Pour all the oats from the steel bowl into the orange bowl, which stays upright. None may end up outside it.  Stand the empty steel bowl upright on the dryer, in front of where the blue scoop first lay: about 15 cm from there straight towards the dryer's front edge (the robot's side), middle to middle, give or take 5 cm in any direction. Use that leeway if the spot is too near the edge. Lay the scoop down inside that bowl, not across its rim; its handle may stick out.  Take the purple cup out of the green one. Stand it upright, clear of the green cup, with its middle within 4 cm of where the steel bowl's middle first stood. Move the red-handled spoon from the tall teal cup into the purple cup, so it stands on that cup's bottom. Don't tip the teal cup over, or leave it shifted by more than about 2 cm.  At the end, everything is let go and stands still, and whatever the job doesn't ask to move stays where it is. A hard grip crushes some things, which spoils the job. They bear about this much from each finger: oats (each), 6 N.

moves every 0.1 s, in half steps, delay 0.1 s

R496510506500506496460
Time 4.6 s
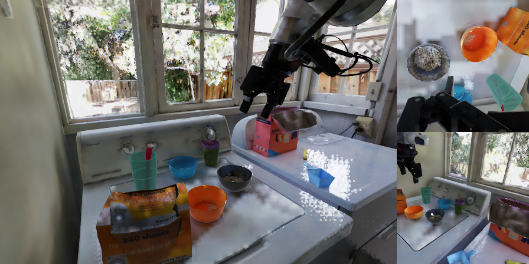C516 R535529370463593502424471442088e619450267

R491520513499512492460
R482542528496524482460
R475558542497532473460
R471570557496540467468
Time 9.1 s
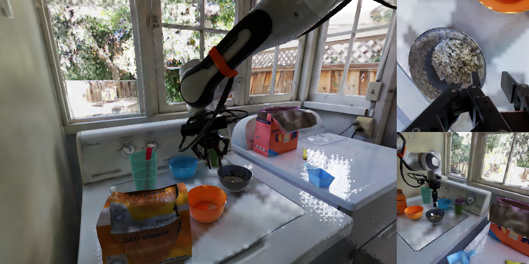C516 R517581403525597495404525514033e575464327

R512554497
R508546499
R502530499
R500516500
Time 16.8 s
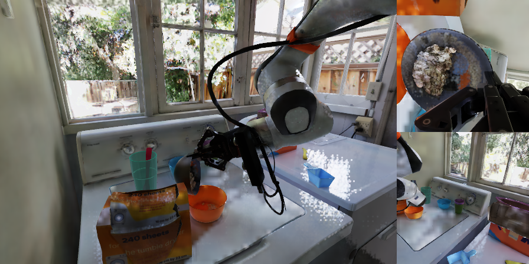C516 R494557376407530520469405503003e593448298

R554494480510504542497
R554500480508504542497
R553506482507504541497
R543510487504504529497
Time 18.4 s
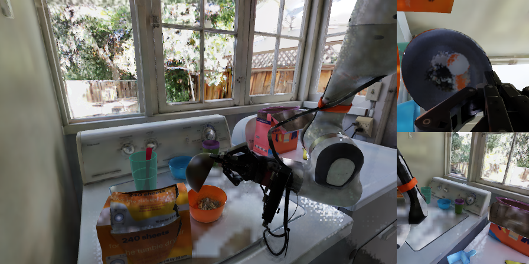C516 R509556373404483524515401492003e591455320

R508504483
R509504485
R506504489
R503502492
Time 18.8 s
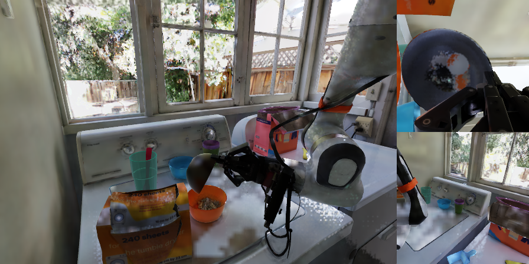C516 R510556372404483523515401492003e591455320

R499502494
R498500496
hold
hold
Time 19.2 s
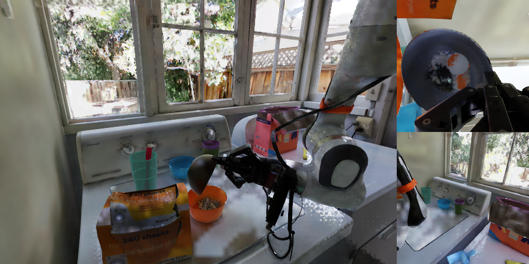C516 R510557371404484523515401493003e591455320

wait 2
R502492504499500492497
R502488505496500486497
R508476507493500470497
R510464508490500458497
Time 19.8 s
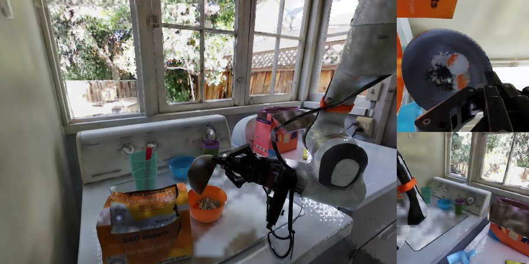C516 R510557373403490523509401494003e593452313

R526454508488500449497
R537446505488498444497
R563454504490498443497
R583468504491498442497
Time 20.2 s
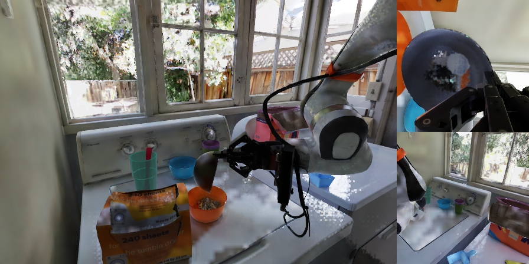C516 R514553374403517519483402499003e600447295

R599486505495500445497
R608500510496500447497
R598506513496502458497
R600510516497502460497
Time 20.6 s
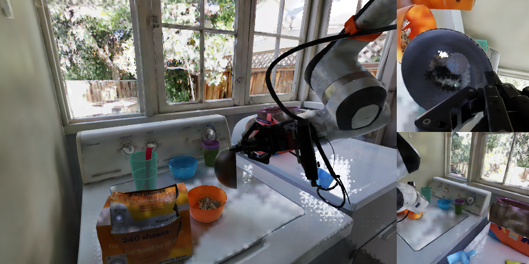C516 R527552375409540514460408499003e605446281

R602514517497502460497
R594512519498502461497
R598510522499502459497
R599506525501502458497
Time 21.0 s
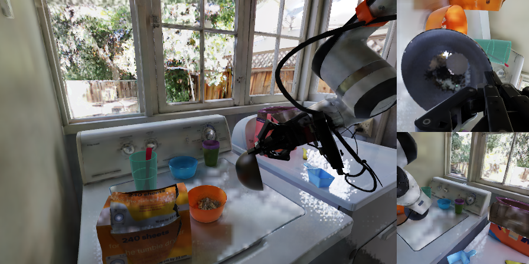C516 R539556375416554510446416498003e606447276

R591502527501502460497
R594500532501502460497
R596502533501502458497
R590500534502502462497
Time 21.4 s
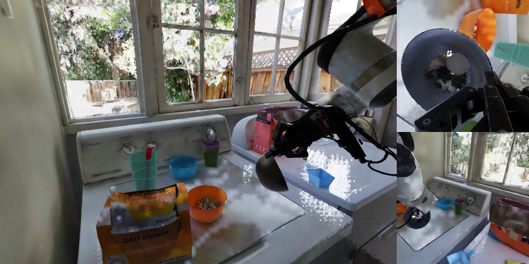C516 R553559376430571506429430496003e606447273

R593500535503502459497
R595502536503502459497
R586500535504502461497
R589500536503502459497
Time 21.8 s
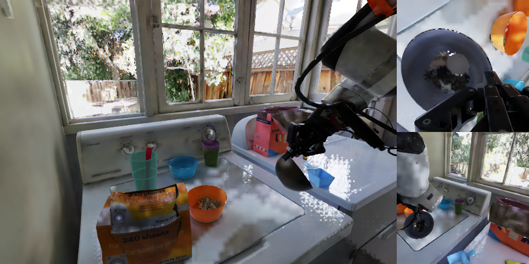C516 R565561377442581503419442495003e605447272

R592500537504500456497
R585498536506500460497
R585500538506500460497
R590502538505498458497
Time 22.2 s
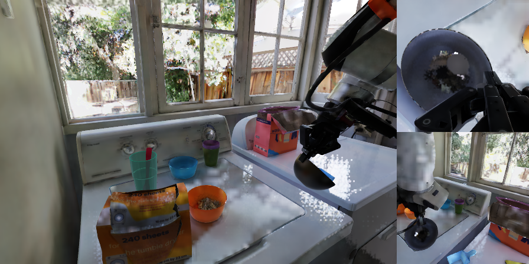C516 R580563378460591501409460491003e603447272

R584500539504500461497
R585502543505498458497
R589504545504498456497
R582504546506498460497
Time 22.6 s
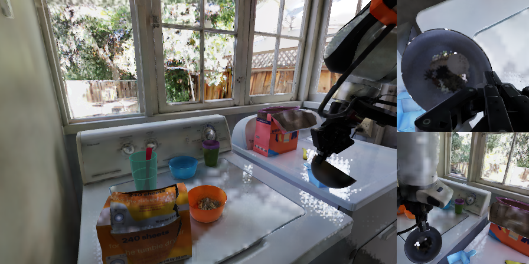C516 R591565379476597499404476488003e601447273

R583508548506498460497
R586514549506498460497
R579514548507498462497
R572530547508498464497
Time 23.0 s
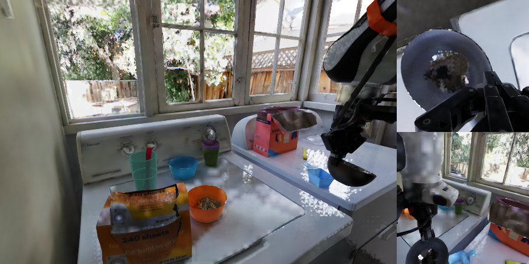C516 R605567380495600498401494485003e599447276

R565544547508498464497
R560554545508498465497
R547564540508500470497
R533564538510500478497
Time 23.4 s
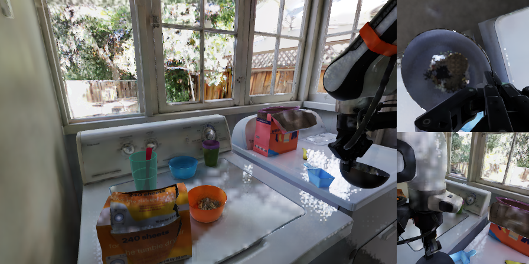C516 R615575382512599497402512483003e599446283

R520558535511500482497
R511548534511500486497
R506538532511502491497
R500524533511502495497
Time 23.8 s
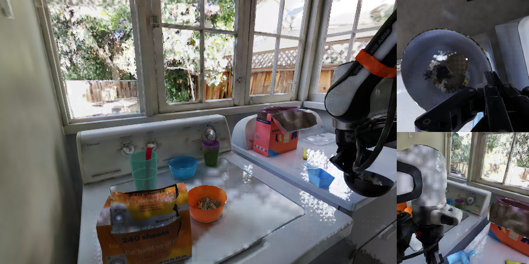C516 R620584383521598497404520482003e600446292

R497518532511502495497
R495514533511500495497
R495514533514500496497
R494514531512500497497
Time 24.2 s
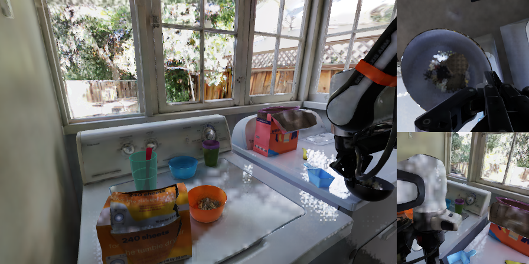C516 R621587383523597498404523482003e601447296

R494516531512500497497
R494514529512502497497
R489510529511502500497
R487504530512502501497
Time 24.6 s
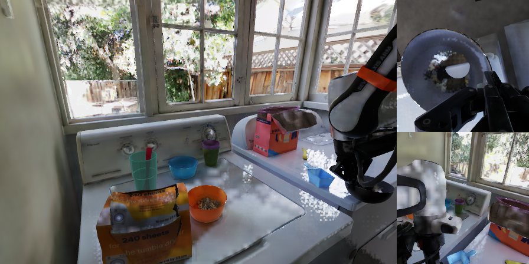C516 R622589383525597498405525483003e601447298

R487500530512500501497
R486500528512500501497
R486500528510500502497
R486500528510500502497
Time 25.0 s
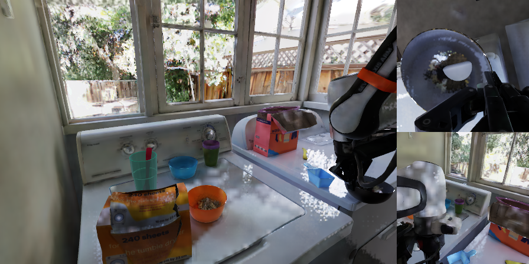C516 R621589384525597499405525483003e601447298

R488500523507500501497
R492498517
R496498511
R499498507
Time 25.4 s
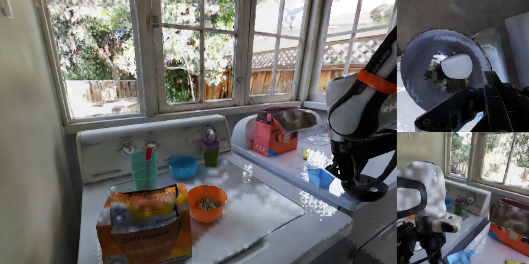C516 R620589386525597502404525484003e601447299

R502498505
R503498503
hold
hold
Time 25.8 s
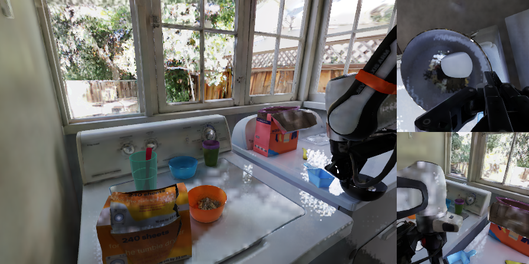C516 R620589387525597502404525484003e602447299

hold
hold
R501498497500500500517
R501498497500500500517
R501498497500500500515
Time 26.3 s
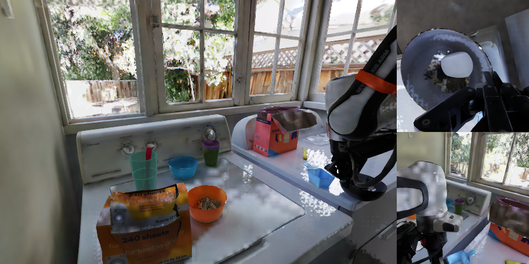C516 R620589387525597502404525484014e602447299

R501498497500500500506
hold
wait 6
R494474496
R487448495
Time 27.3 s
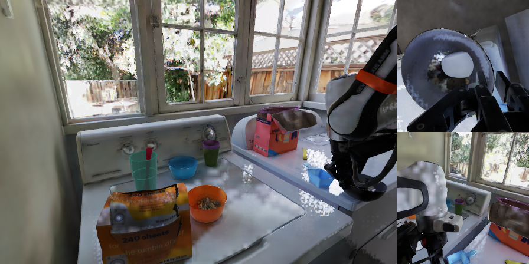C516 R620588387525597503404525484020e601447297

R473430503
R461418511499500503500
R450442536498502505510
R443470554497502508510
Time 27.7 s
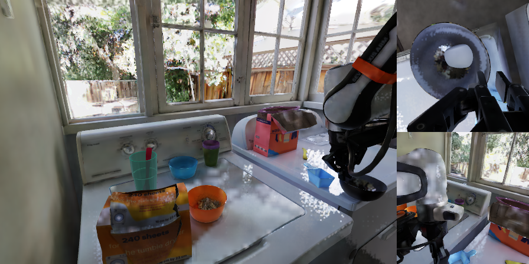C516 R617579390525597504404526486023e599447294

R450496554495502509507
R451516555494504511500
R453528552492504512500
R454530549492506510500
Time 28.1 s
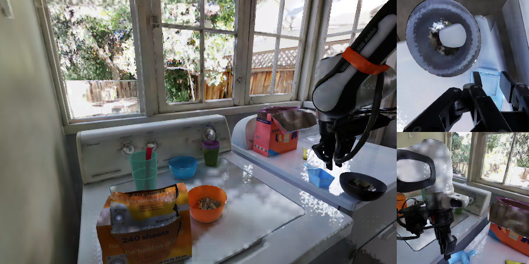C516 R612577398522597505404523485030e600447297

R455528547493506510500
R458526539493506510500
R465522529494506507500
R469518523494506507500
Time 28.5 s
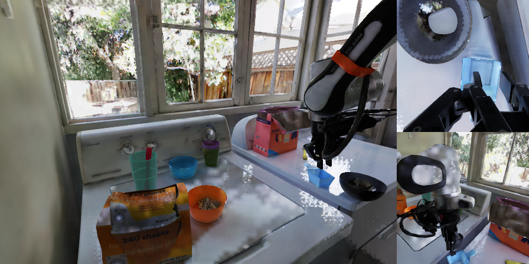C516 R609579403520598505403521486030e601448303

R469516519494506505500
R469516519494504505500
R469516519494504505500
R469516519494504505500
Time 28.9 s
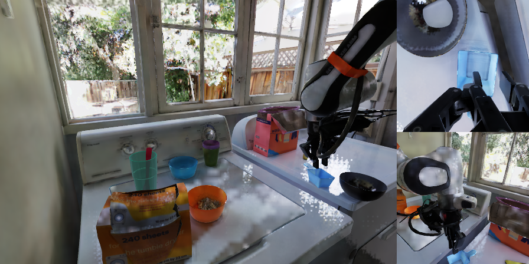C516 R607580405519598505403520486030e602449305

R474516514494506505500
R476514509495504504500
R478512505495504504500
R479512503495504504500
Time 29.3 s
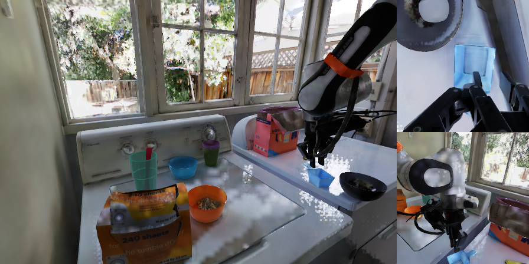C516 R606581407519598504403519486030e602449307

R481510502495504504500
R481510502495504504500
R483510501495504504500
R487508501
R494504501
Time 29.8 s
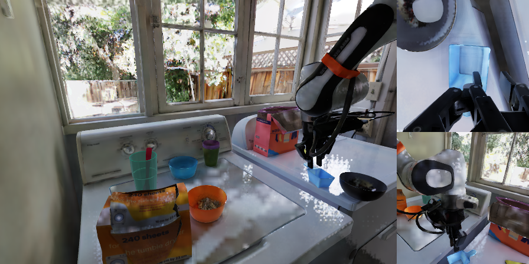C516 R604582407517599502402517488030e602449309

hold
hold
hold
hold
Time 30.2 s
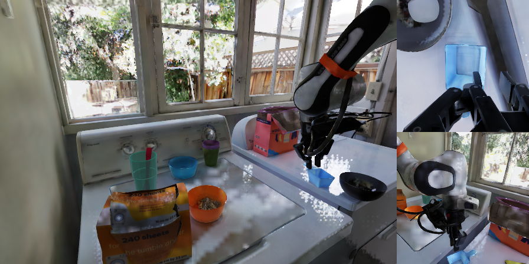C516 R604582408517599502402517488030e602450309

hold
hold
hold
hold
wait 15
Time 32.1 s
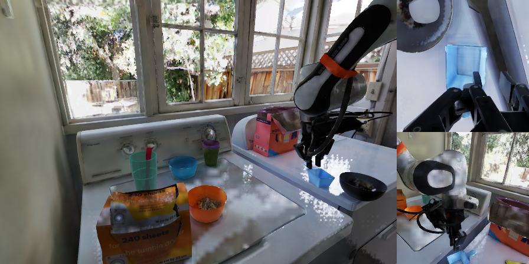C516 R604582406517599501402517488030e603450310

hold
R505520502500502500500
R508540503500504500500
R511556504
R511568510502506499500
R510568517
R509562520
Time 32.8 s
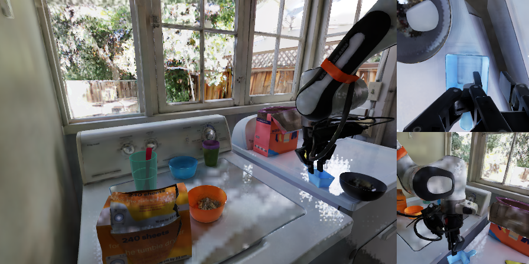C516 R605588405517599500402517491030e603451312

R505544520
R503530521
R501518522504498500470
R499514522506498499470
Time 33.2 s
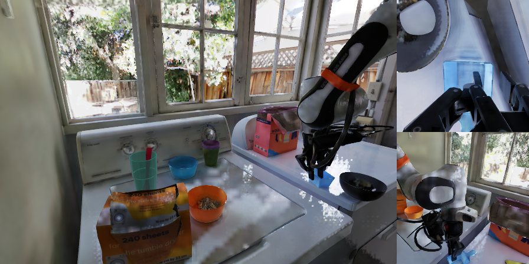C516 R606592405517599499402516491022e604452315

R499512522506498499474
R498514521505498498483
R499514516504500498492
R499512512
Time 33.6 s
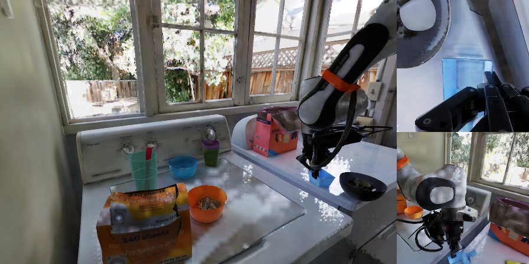C516 R606592406518598501402518491002e605452316

R497512508
R496512506
R497512503
R496512502
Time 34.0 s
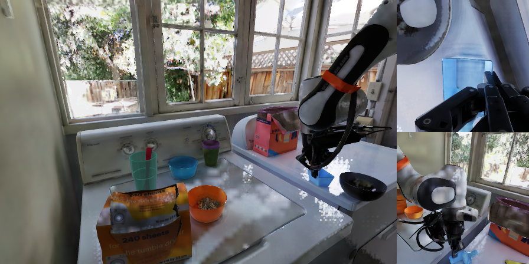C516 R606592407518598502402518491002e605452316

R496512502
R496512502
R496492502
R496470502
R496430500
R497388497
R511368480
R521360460500498500498
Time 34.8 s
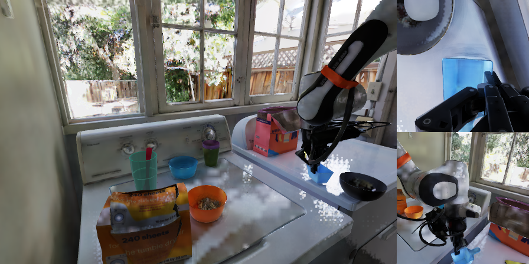C516 R607584410518598503402518493002e604451312

R541394435503496501498
R556428415505496502498
R561460402503496503498
R557482404504498505498
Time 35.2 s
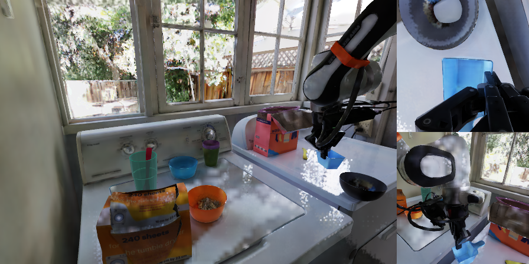C516 R616572403518598505402519493002e602447299

R548492417506496504498
R538496430506496504498
R530496440506496504498
R523494450506496504498
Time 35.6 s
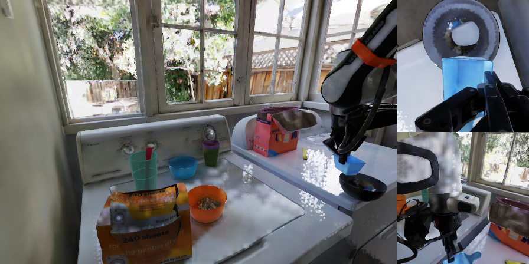C516 R622574396518598507402518493002e601446292

R514492463506496504498
R510494469503496503498
R507496473
R508498474
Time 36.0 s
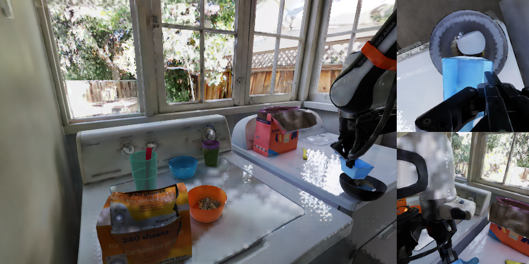C516 R625575393518598508402518493002e601446290

R510498474
R511500475
R511498475
R508494479
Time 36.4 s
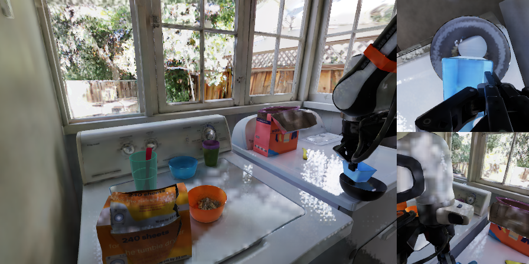C516 R626577391517598508402518494002e601446290

R505492482
R504488485
R503488488
R503488488
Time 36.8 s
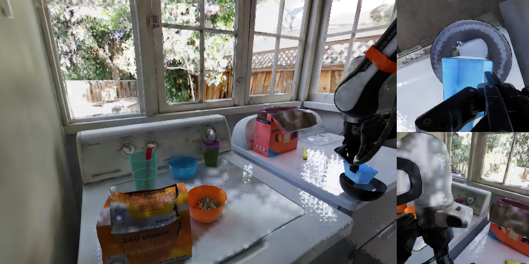C516 R626577391517598508402518494002e601446290

R503488488
R501488488
R500490489
R497492493
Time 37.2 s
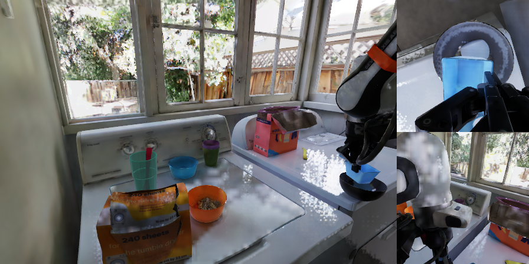C516 R627576389517598509402518492002e601446288

R496496495
hold
R496502502
R497504503
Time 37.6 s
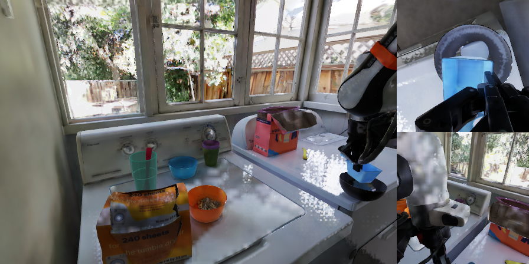C516 R627575389517598510402517492002e600446286

R499502503
hold
hold
hold
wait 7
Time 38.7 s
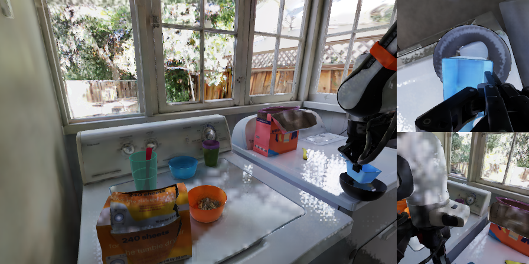C516 R626576389517598510402517492002e600446286

hold
hold
hold
hold
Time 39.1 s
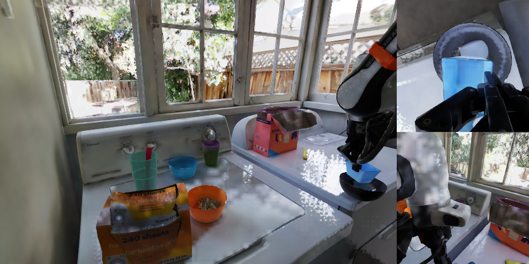C516 R626576389516598509402517492002e600446287

hold
R501518493
R500534487500502500498
R502550486
R500560487
R501556493
R501550497505498498498
